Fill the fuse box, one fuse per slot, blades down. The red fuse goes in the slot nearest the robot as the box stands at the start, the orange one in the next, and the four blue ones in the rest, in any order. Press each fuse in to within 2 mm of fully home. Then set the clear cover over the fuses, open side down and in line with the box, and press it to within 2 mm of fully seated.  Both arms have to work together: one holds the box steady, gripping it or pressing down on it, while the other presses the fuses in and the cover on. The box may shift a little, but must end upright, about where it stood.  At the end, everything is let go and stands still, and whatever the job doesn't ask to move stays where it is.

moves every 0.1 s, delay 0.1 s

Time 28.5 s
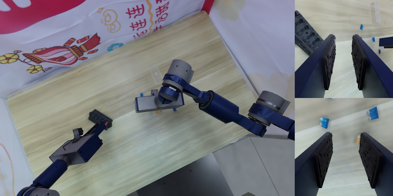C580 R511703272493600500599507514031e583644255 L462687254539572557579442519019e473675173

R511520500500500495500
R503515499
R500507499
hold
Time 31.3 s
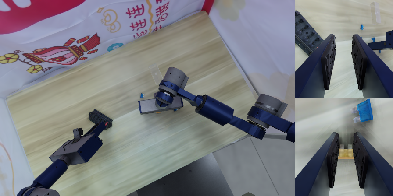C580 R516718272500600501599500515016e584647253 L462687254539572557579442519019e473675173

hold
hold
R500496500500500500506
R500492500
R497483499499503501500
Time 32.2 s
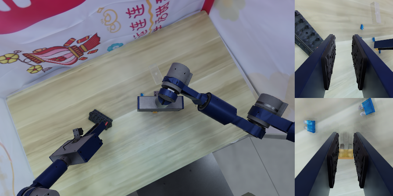C580 R511708271492600498600508495016e584648252 L462687254539572557579442519019e473675173

R465488489486540517500
R462488488482542517500 L501501501
R460487487478543517500 L501502501
R461487487475540515500 L504507504
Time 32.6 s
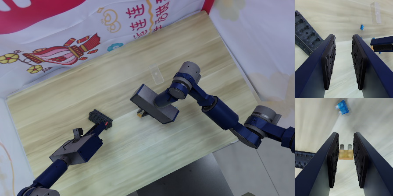C580 R496703266463592489574521436016e584655244 L462687254539572557579442519019e474675172

R463488487473536514500 L508511507
R464488488473532513500 L508511506
R465490488472530512500 L506509505
R468497490479521508500 L503505503
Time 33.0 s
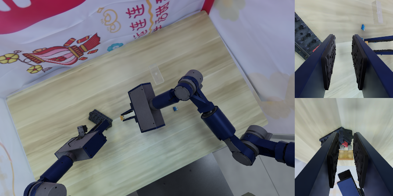C580 R480698261438576482526498404016e581659232 L464691256539572557579442519019e476676171

R472505491486512505500
R481506494493506503500
R490505497
R496503499
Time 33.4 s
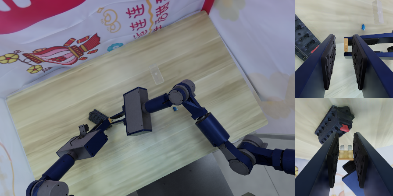C580 R470699258430568480511482402016e577658226 L465692257539572557579442519019e476676171

hold
hold
hold
L501503502
L502506504
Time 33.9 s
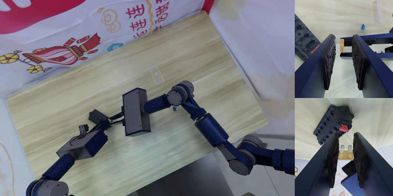C580 R469700257430568480511482402016e577657226 L465692257539572557579442519019e476676171

L503508506499500499500
L503509507
L502505504
hold
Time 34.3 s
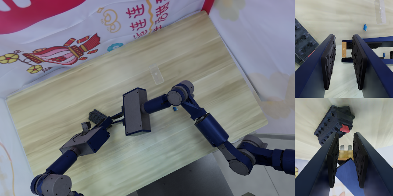C580 R469700257430568480510482402016e577657226 L466696259540572557579441519019e477676171

hold
hold
L500500501
L500500502
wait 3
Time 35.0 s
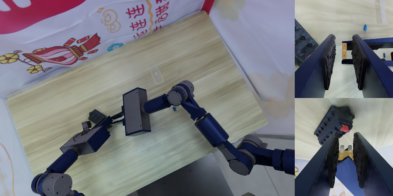C580 R469700257430568480510482402016e577657226 L466696260540572557578441519019e477676171

hold
L499500501
L498499501
hold
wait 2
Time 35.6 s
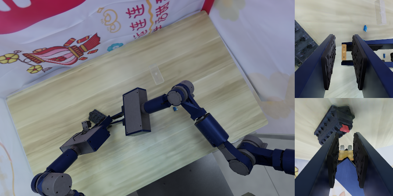C580 R469700257430568480510482402016e577657226 L466696260540572557579441519019e477676171

hold
L500500500500500500482
L500500500500500500482
hold
hold
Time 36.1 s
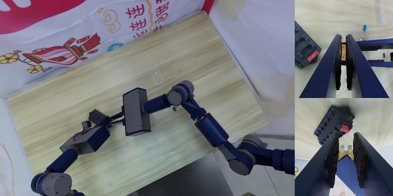C580 R469700257430568480510482402016e577657226 L466696260540572557579441519004e477676171

hold
R500500500500500500514
R500500500500500500512
hold
hold
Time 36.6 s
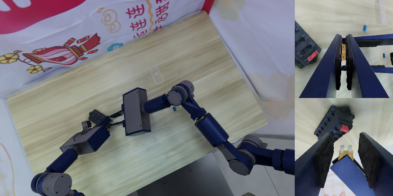C580 R469700257430568480510482402028e577657226 L466696260540572557579441519004e477676171

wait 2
R505504500
R510508500
R514514497505495501500 L498501500502505504497
R515517495509491502500 L497502500504510509497
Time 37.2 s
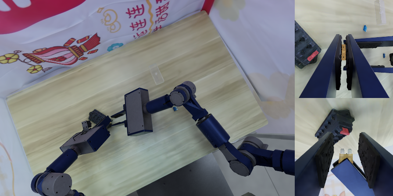C580 R471701257429568480512484402028e579659225 L466696260540572556579442518004e475676170

R504514491519481505500 L492504499510521519497
R492509487528471508500 L488507498515531527497
R486507487529470508472 L487508497515533528497
R484509489528472508472 L487508498514532527497
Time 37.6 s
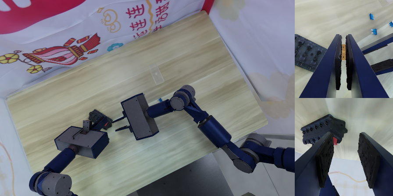C580 R471706253430568479544517412017e583663227 L462697260537574556593470478004e465678166

R483513494517484505494 L490509499510523520497
R482517499505495502500 L493511498506516513497
R489515500 L497509499503508506497
R497513500 L499507499
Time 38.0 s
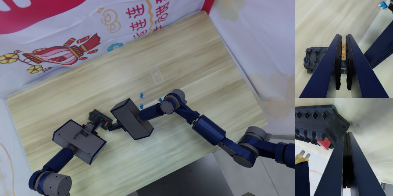C580 R465713251430568478559537428000e581660231 L459701259535576554585499447004e455679161

R501510500 L500504500
R502507500
R501504500
R501502500
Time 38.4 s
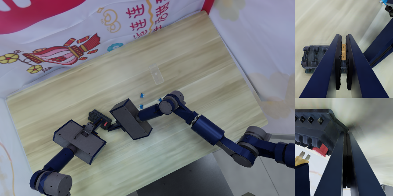C580 R464715251429567478558538428000e581659231 L459702259535576554585499447004e454680160

hold
hold
L501502500
L501505499
L501507499
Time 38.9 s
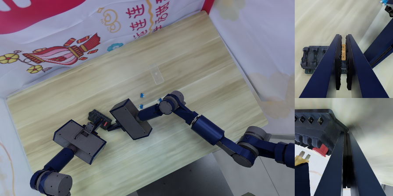C580 R464715251429567478558538428000e581659231 L459703259535576555585499447004e454680160

L501508499
L500505499
hold
hold
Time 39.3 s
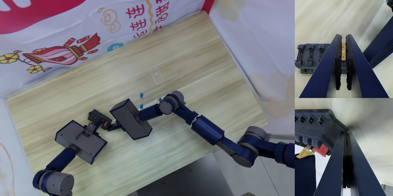C580 R464715251429567478558538428000e581659231 L459705259535576555585499447004e455680158

hold
L500501500
L500502500
L500504500
L501506500
L500507500
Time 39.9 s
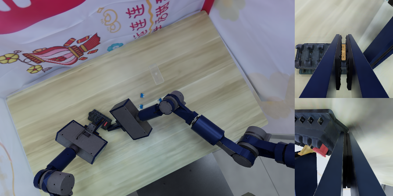C580 R464715251429567478558538428000e581659231 L459706259535576555585499447004e455680158

L500507499
L500506499
L500506498
L500503499
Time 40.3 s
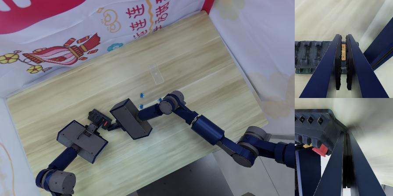C580 R464715251429567478558538428000e581659231 L459708259535576555585500447004e456681157

hold
hold
L500500499
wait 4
R500497499
R499495499
R505488503 L500500500500500500514
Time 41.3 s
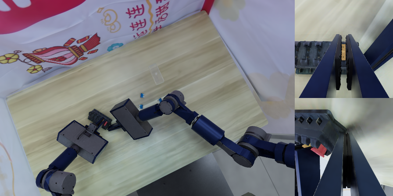C580 R464715251430568478558538428000e581660231 L459708259535576555585500447004e456681157

R509479507 L501500500500500500506
R522477515500501498500 L500495502
R533478520500502496500 L500492504
R544485521500504490531 L499487504
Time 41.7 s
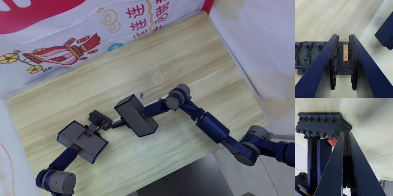C580 R472707255431570479559536428000e584662232 L459708259535576554585499447010e456681157

R551490518499506484531 L499483502
R554494516499508481514 L500481502
R555495515500510480500 L500481502
R559495515501511478500 L500482500498494496500
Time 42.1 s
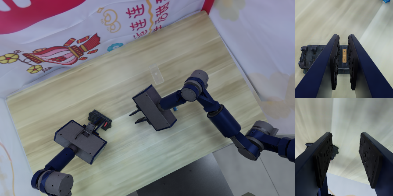C580 R494704262449584484557520421031e588664236 L459703259535577554585499447009e455680160

R562495516502512477500 L501485497496488491500
R559495515503512478500 L503484494492478482500
R556495515503512479500 L504482491488470475500
R552497513504511481500 L505481490487469473510
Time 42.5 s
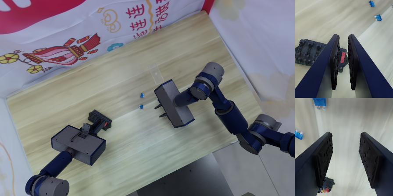C580 R520703268478597493546504411031e590662241 L460696257536575555593476471009e461679164

R548500512504510483500 L505481491486469473510
R533511509503507488500 L504485494490476479500
R519519506502504493500 L503489496494484486500
R508518501501502497500 L501495498497493493500e503498503
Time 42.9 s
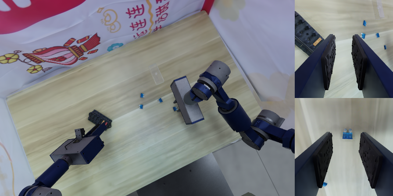C580 R537705273499600500535500406031e592662244 L462689253540572556582444514019e471676170

R501513500 L500497501e497500500
R499506499 L499498501
hold
hold
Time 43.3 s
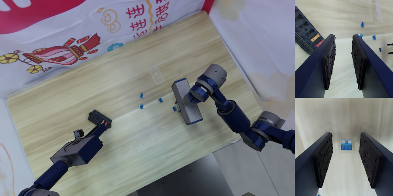C580 R539710273501600500534500406031e594664243 L462689252540572557579441518019e472676171

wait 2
R498505499
R497510499
R497514498
R497516498
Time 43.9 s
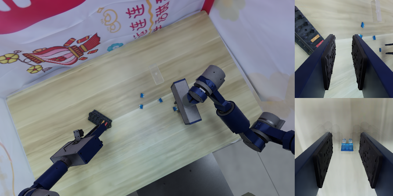C580 R538713273501600500534500406031e594665242 L462688252540572557579441518019e472676171

R499512498
R500507499
R500503500
hold
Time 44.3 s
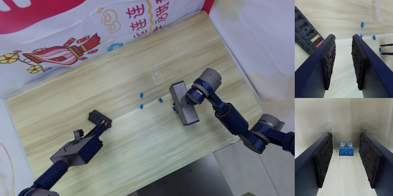C580 R537717273500600500534500406031e595666240 L462688252540572557579441518019e472676171

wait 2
R500501500
R500503499
R501504499
R501504500
R501502500
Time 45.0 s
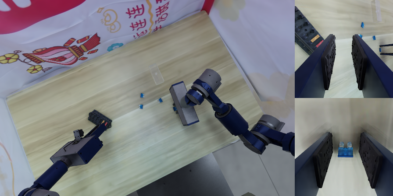C580 R537718272500600500534500406031e595666240 L462688252540572557579441518019e472676171

hold
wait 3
R500501500500501500481
R500501500500501500481
R501500501501501500492
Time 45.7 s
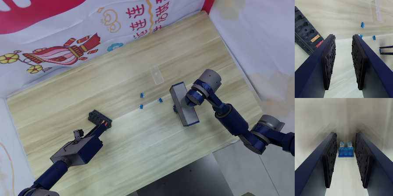C580 R538718272500600500534500406019e595667240 L462688252540572557579441518019e472676171

hold
hold
hold
R501496500500500500506
R500492500
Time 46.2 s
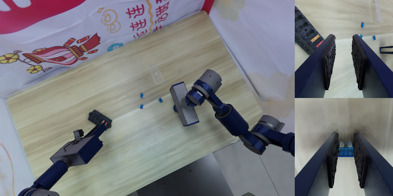C580 R538718272500600500533500406017e595667240 L462688252540572557579441518019e472676171

R495483500499500502500
R492475499499501503500
R476477496498503508500
R461481492496505513500
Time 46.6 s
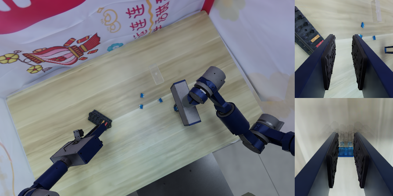C580 R535711272497600499531500405017e593665240 L462688252540572557579441518019e472676171

R450484489494506517500
R444485488493507520500
R439485486491508521500 L500501501
R437485485490508521500
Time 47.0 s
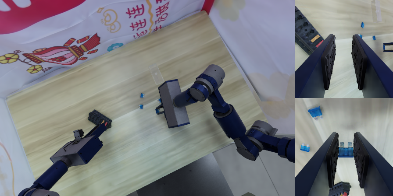C580 R514704268471595492522499402016e586663235 L462688253540572557579441518019e472676171

R439485486490507521500 L503505505
R441485487490506520500 L506508509
R444487487491506518500 L505508509
R446488487491505517500 L504507507
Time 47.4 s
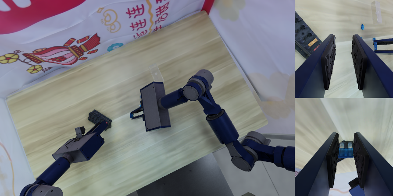C580 R488698262443580484513490401016e580660228 L463690255540571557579441518019e473676171

R455496489493503512500 L502504504
R463503491495503508500
R477505494498501504500
R489505496
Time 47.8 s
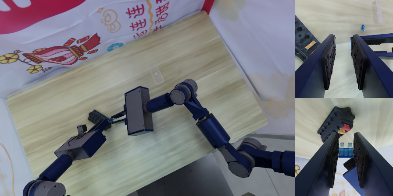C580 R471698258430569480510483402016e576657224 L464691257540571557579441518019e473676171

R495502499
hold
hold
hold
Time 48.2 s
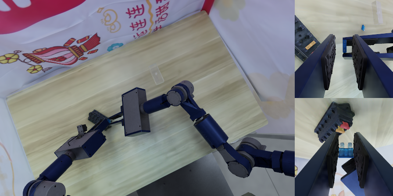C580 R469698257430568480511483402016e575656224 L464691257540571557579441518019e474676171

hold
L502503503
L504506505499499501500
L505507506
L506507507
L504504504
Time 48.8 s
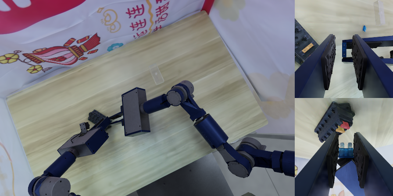C580 R469698257430568480511483402016e575656224 L465694259539572557579442519019e475676170

hold
hold
hold
L500500500500500500482
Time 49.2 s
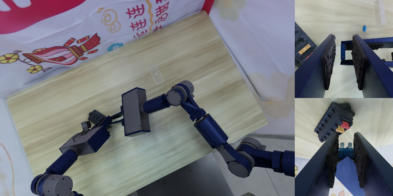C580 R469698257430568480511483402016e575656224 L466694260539572557579442519019e475676170

L500500500500500500482
hold
hold
hold
R500500500500500500514
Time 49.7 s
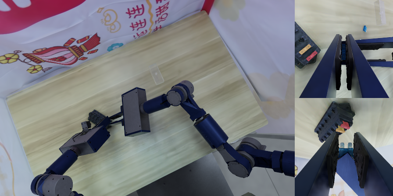C580 R469698257430568480511483402016e575656224 L466694260539572557579442519004e475676170

R500500500500500500511
hold
hold
hold
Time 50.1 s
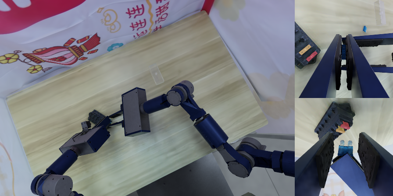C580 R469698257430568480511483402028e575656224 L466694260539572557579442519004e475676170

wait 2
R505504500
R511509500
R514515497504496501500 L497502500502505504497
R515518495508492502500 L495503500505509508497
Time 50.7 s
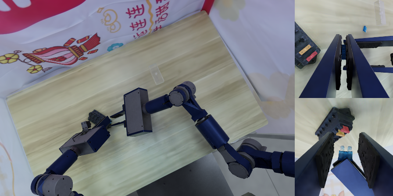C580 R471700257429568480512484402028e577658224 L466694260539572557580443518004e474676170

R504515490519481505500 L488506500510521518497
R492512486528472508500 L483509501514532527497
R486511486529471509472 L480510500514533529497
R484512487528472508472 L481509500514532527497
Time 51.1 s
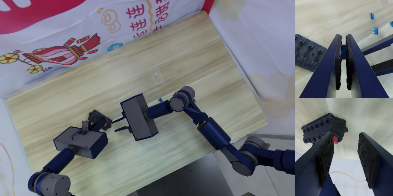C580 R471706252430568479543517411017e581662225 L461698260537575555593470479004e463678165

R483515493516484504494 L486510500510524520497
R482517500505496501500 L490512500506516513498
R489515501 L496509501503508506498
R497513499 L498507500
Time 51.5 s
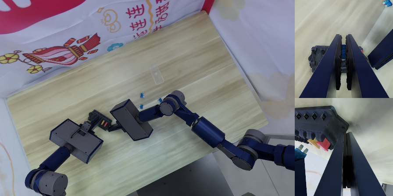C580 R464713250430569479558537427000e580659229 L456702260535577554585499447004e451679161

R501511499 L500503500
R502507499
R501503499
R501502500
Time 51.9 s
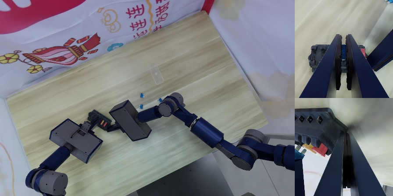C580 R463715250429568480557538427000e580659229 L455703260534577554585500447004e451679160

R501502500
R501502500
R501502500
R501502500
R501502500
R501502500
R501502500
R501502500
R502502500
R502502500
R501502500
R501502500
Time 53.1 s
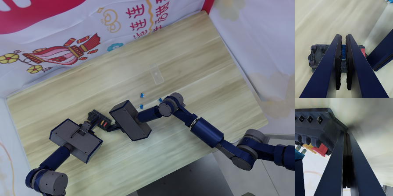C580 R463715250429567480557538427000e580659229 L455703260534577554585500447004e451679160

R501502500 L500503500
R501502500 L500506501
R501502500 L501507501
R501502500 L501506500500501500497
R501502500 L500503500
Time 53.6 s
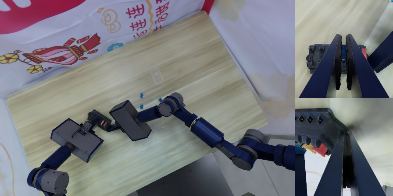C580 R463715250429567479557538427000e580659229 L456705260535576554585500447004e451679160

R501502500
R502502500
R502502500
R501502500
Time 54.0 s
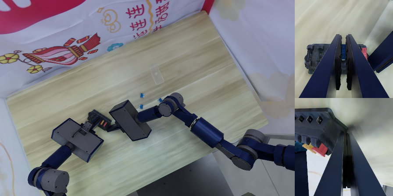C580 R463715250429567480557538427000e580659229 L456705260535576554584499446004e451679159

R501502500
R501502500
R501502500
R501502500
R501502500
R501502500
R501502499
R502502500
R501502500 L500501500
R501502500 L499501500
R501502500
R501502500
R501502500
R501502500
R502502500
R502502500
R501502500
R501502500
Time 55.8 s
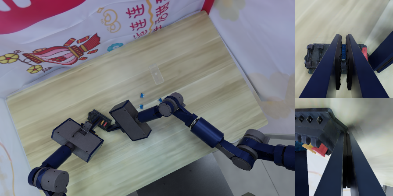C580 R463715250429567480557538427000e580659229 L456706261535576554584500446004e451679159

R501502500
R501502500
R501502500
R501502500
R501502500
R501502500 L500501500
R501502500 L499503499
R501502499 L499506499
R502502499 L500509499
R502502500 L500508499
R501502500 L500509498
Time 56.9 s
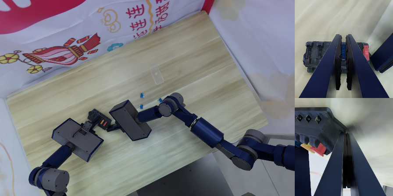C580 R463715250429567480557538427000e580659229 L456707261535576555584500446004e451679158

L500505499
L500503498
L500502498
L500501498
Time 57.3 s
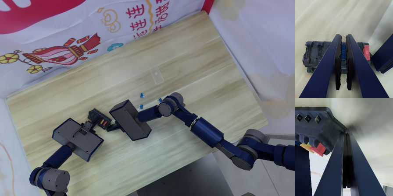C580 R463715250429567480557538427000e580659229 L456707261535575556584500446004e452680158

L500502498
L500502498
L500502498
L500502498
L500503498
L500503498
L500502498
L500502498
L500502498
L500503498
L500502498
L500502499
L500502498
L500504498
L500506498
L500507498
L500508499
L500507499
L500507499
